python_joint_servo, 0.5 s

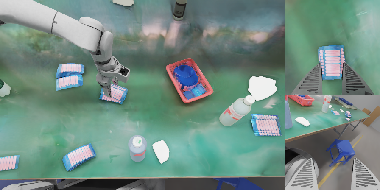R joints -138 -62 66 -168 114 -63 -54, 370 -256 94, 78 3 -63, 34 -86 37, 119. L joints -58 48 153 -101 -83 63 -33, 467 351 46, 1 2 -100, -70 -71 -2, 65. Camera 419 -101 831, 19 42 -89, 92 -39 2
right.servo_j([-2.402, -1.085, 1.145, -2.935, 1.983, -1.099, -0.950])
right.gripper.move(0.119)
left.servo_j([-1.007, 0.834, 2.668, -1.757, -1.453, 1.105, -0.574])
left.gripper.move(0.065)

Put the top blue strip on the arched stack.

left.servo_j([-1.012, 0.809, 2.706, -1.751, -1.488, 1.068, -0.559])
